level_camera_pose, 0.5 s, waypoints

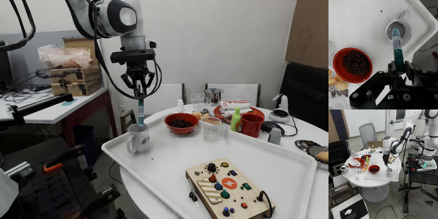R -105 198 634, 1 100 2, -100 1 6, 20. Camera 417, -2 39 92, 100 6 0
R474550408501600502400501506020

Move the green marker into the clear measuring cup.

R525542412503598519401500512000
